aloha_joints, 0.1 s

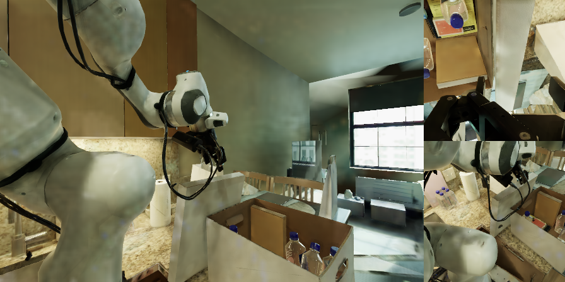R joints 18 -45 -17 -164 -13 150 30, 426 33 452, 50 11 -86, 23 94 26, 72. Camera -105 -348 547, 81 59 0, 59 -81 -2
[0.305, -0.789, -0.296, -2.859, -0.233, 2.626, 0.530, 0.85]

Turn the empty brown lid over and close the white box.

[0.329, -0.696, -0.337, -2.859, -0.231, 2.713, 0.501, 0.86]
